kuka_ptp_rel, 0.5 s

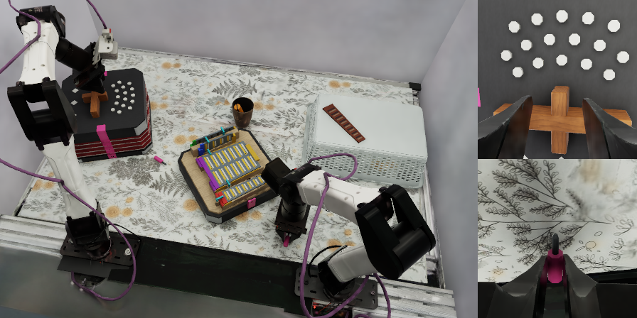R joints 46 74 37 -51 6 54, 111 -176 27, 10 -5 -99, -14 -99 4, 11. L joints 23 117 123 -91 37 94, 400 397 204, 30 -54 -79, -93 -34 -13, 40. Camera -328 -114 988, 56 9 -82, 17 -98 1

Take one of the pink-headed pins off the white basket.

R: PTP_REL {A1 0.01, A2 1.75, A3 -1.18, A4 -0.83, A5 -2.66, A6 -0.33}
R: GRIP(0.0)
L: GRIP(41.6)
